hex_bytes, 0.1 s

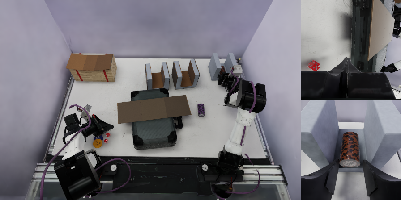R 449 904 756, -2 10 99, 100 2 2, 50. L -223 872 401, 60 48 64, 56 -82 8, 0. Camera 949, -2 84 54, 100 2 0

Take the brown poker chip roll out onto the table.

800800800800800800750800800800800800800FFF
